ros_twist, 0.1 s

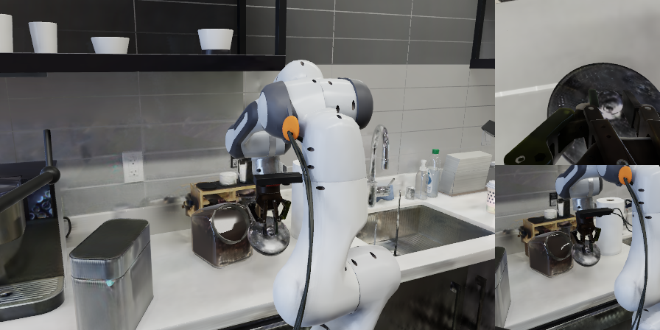R 504 -77 129, -26 3 -96, 11 99 0, 27. Camera -591 382 617, 92 -32 -23, -33 -94 0

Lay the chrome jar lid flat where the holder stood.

twist: {linear: {x: 0.065, y: -0.108, z: -0.091}, angular: {x: 0.00, y: 0.04, z: -0.02}}
gripper: {position: 0.000}
